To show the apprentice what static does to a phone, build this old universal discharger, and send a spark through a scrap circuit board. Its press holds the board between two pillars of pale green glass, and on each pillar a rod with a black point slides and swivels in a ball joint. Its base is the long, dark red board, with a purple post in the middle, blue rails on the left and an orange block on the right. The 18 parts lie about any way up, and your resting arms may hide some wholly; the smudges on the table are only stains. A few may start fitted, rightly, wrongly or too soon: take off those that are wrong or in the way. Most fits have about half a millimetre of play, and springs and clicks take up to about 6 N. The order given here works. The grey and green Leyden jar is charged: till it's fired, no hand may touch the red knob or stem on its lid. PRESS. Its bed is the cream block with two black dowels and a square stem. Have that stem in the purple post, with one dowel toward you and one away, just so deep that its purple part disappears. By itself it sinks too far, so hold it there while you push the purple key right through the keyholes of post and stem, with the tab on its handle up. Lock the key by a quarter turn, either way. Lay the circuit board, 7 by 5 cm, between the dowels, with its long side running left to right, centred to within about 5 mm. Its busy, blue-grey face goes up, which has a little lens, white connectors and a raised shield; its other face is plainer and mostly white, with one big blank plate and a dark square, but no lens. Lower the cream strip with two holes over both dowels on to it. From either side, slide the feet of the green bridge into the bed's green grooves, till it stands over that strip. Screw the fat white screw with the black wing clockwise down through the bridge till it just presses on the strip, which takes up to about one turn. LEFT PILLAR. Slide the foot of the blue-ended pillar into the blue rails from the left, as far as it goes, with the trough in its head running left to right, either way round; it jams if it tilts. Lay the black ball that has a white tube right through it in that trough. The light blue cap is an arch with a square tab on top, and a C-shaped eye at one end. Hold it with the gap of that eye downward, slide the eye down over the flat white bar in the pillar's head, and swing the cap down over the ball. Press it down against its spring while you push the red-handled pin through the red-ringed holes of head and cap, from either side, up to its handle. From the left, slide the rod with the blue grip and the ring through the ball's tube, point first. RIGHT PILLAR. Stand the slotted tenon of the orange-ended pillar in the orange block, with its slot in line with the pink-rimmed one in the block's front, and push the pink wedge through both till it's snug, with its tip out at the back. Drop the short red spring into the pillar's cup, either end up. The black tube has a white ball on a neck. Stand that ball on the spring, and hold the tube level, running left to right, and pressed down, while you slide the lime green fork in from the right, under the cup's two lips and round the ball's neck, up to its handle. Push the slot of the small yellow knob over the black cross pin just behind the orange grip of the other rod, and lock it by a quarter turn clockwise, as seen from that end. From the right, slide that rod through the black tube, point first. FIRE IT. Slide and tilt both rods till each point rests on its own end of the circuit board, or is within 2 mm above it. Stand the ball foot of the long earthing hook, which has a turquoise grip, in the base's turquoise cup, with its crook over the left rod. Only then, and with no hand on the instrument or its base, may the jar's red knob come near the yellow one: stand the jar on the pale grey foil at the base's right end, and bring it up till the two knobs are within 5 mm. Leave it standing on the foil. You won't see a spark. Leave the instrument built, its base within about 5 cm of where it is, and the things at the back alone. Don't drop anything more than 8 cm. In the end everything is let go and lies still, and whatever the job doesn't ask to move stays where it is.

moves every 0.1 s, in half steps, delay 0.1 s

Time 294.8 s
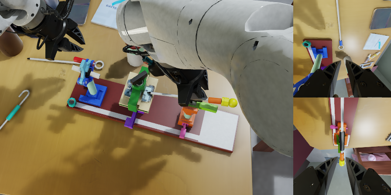C566 R535661324547587488523501597022e535557279 L458680367542590510517481597023e410600286

L493552509493492511500
L495556506493494511500
L500544504495494510500
L498536504495496508500
L498530502497498506500
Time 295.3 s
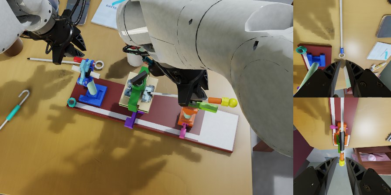C566 R535661324547587488523501597022e535557279 L456691369534594508512487598023e416604290

L498524500497498506500
L498522500
L500518502498498504500
L500516500
L500514500500498502500
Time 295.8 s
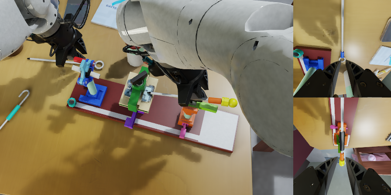C566 R535661324547587488523501597022e535557279 L456695369531595507511490599023e420605292

L498514500500498502500
L498514500498498504500e509496507
L500510500e509494507
hold
L500496504
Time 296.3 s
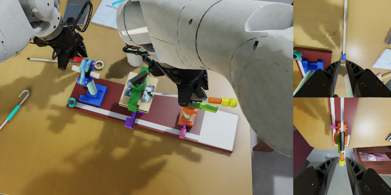C566 R535661324547587488523501597022e535557279 L456699369529595506510491599023e422606293

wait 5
L506516503
L510530503
L512534497
L509530495
L506524497
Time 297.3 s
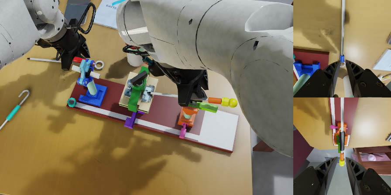C566 R535661324547587488523501597022e535557279 L457702370529595507509490599023e424608294

L504516496
L504514498
L504516498
L504518496
L504518496
